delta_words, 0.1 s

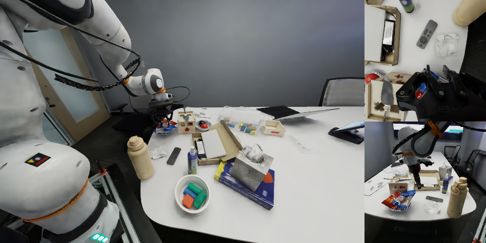R -132 411 613, 11 97 -21, -98 7 -17, 42. Camera 570, -2 53 85, 100 4 0

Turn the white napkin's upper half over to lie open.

R left 26 down 12 near 31 ccw 1 tipright 1 open 1
